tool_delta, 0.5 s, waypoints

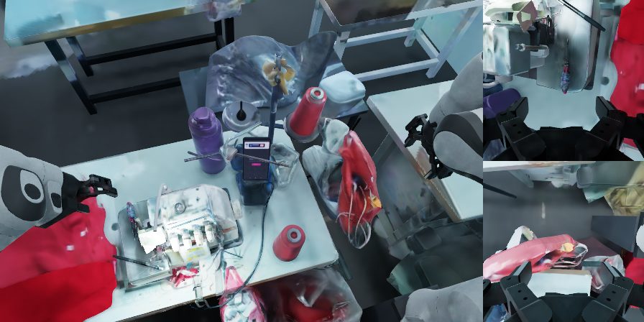R 430 728 410, 2 100 0, 30 0 -95, 85. L -359 815 338, 37 92 14, -86 39 -32, 83. Camera 1048, 0 87 49, 100 0 0

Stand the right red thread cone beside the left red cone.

L501498481500501500502
